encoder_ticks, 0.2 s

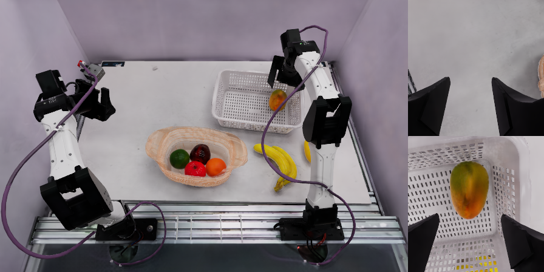R joints 6 132 130 -65 10 22, 511 -266 133, 42 -15 -90, -30 -95 1, 82. L joints 26 77 74 -45 38 35, 340 369 240, 74 -34 -59, -41 -91 0, 59. Camera -204 30 933, 52 2 -85, 0 -100 -2
2119,3548,3531,1314,2166,2299,82,2341,2927,2892,1533,2486,2441,59

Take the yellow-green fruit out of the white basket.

2127,3536,3500,1357,2180,2308,84,2341,2927,2892,1533,2486,2441,59
